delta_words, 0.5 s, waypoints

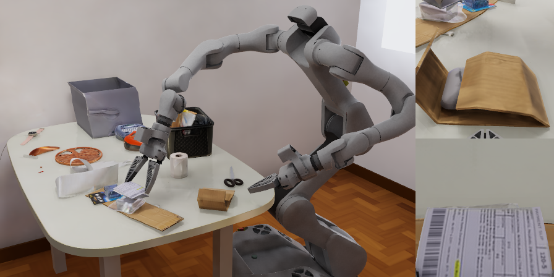R -254 766 1599, -37 83 -42, -75 0 67, 99. L 158 774 1587, -85 49 17, 20 -1 98, 0. Camera 841, 0 34 94, 100 0 0

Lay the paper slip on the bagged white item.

R right 1 down 7 away 1 tipaway 0 open 21 L down 2 tipaway 0
